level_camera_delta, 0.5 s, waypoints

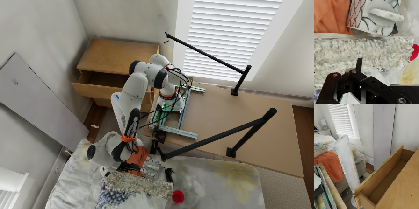R -140 1109 280, 50 87 -3, 86 -50 -12, 87. Camera 2065, 0 82 57, 100 0 0

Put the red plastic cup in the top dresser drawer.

R687587399519499551501
